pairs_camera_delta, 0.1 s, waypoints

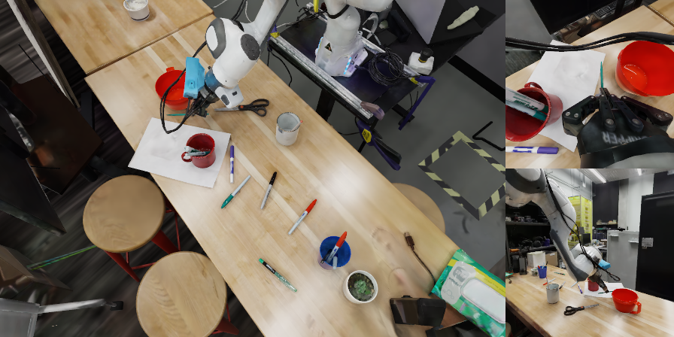R -203 -189 1109, -57 40 72, -3 -88 47, 5. Camera 962, 0 -46 -89

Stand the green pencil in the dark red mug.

position x=+10 y=-16 z=-31 rotation rx=+1.1 ry=-0.9 rz=-0.4 grip=-5
